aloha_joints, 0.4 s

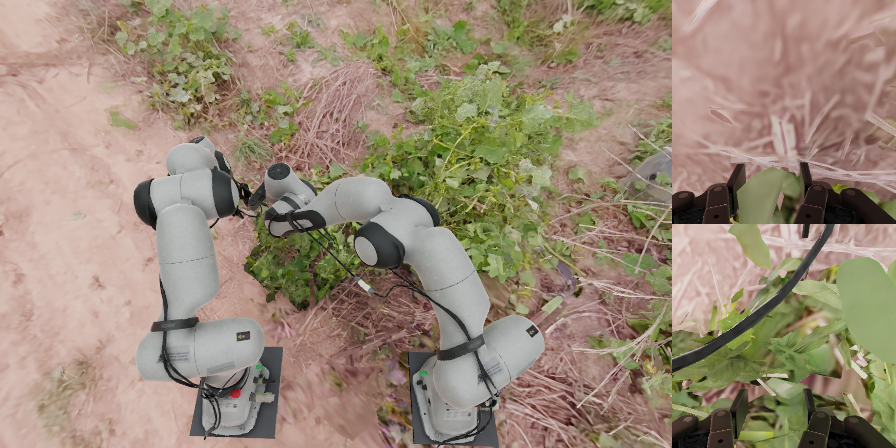R joints 33 62 15 -76 -17 141 -11, 533 239 70, 5 11 -99, 90 -44 0, 51. L joints 11 56 2 -88 -22 127 -35, 608 391 30, -17 -31 -94, 89 -45 -2, 50. Camera -151 31 1277, 50 0 -87, 3 -100 2
[0.195, 0.974, 0.043, -1.542, -0.384, 2.218, -0.606, 0.56, 0.573, 1.079, 0.270, -1.322, -0.305, 2.458, -0.196, 0.57]

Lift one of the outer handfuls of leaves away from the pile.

[0.192, 0.974, 0.039, -1.559, -0.394, 2.243, -0.599, 0.56, 0.577, 1.108, 0.272, -1.291, -0.302, 2.483, -0.193, 0.56]
